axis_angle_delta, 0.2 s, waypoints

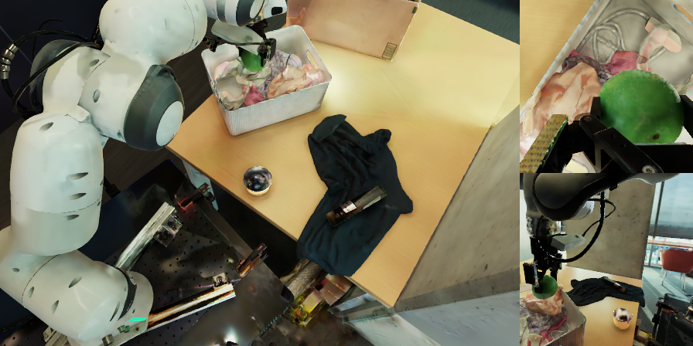R 679 302 266, 5 4 -100, -33 94 3, 73. Camera 204 -289 1013, 29 34 -90, 76 -65 0

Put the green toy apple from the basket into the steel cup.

position: -9.7 -10.4 -4.5; rotation: -0.26 0.26 0.93 10.6; gripper: 3.3
